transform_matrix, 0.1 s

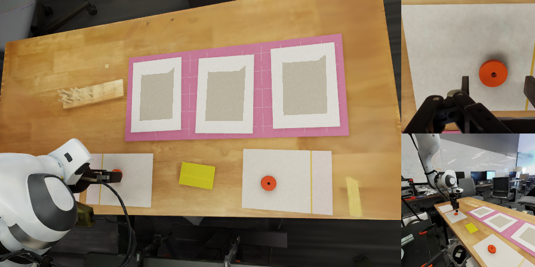R 413 245 48, 1 -1 -100, 0 100 -1, 61. Camera 425 -196 706, 15 26 -95, 2 -96 -26
matrix: -1.000 0.003 0.006 0.413 0.003 1.000 -0.006 0.245 -0.006 -0.006 -1.000 0.048; gripper: 0.061

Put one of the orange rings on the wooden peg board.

matrix: -1.000 0.005 0.000 0.416 0.005 1.000 -0.003 0.247 0.000 -0.003 -1.000 0.021; gripper: 0.060
